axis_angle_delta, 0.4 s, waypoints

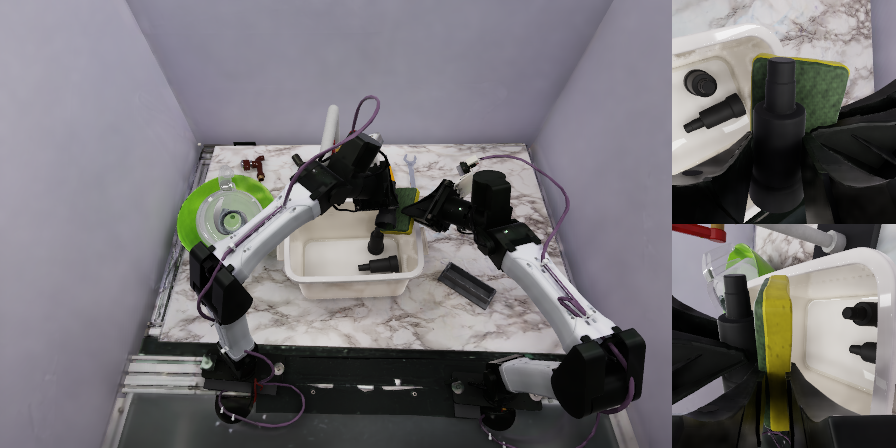R 326 -73 267, 58 71 -39, 11 -54 -83, 13. L 337 -18 280, 52 -53 -68, -16 -83 53, 37. Camera -162 30 974, 53 8 -85, 10 -99 -3

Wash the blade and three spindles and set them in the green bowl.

right position: -0.7 0.1 1.4; rotation: 0.79 -0.37 -0.49 2.9; gripper: 0.0
left position: -0.5 -0.2 -0.5; rotation: 0.36 0.72 -0.60 1.1; gripper: 0.0
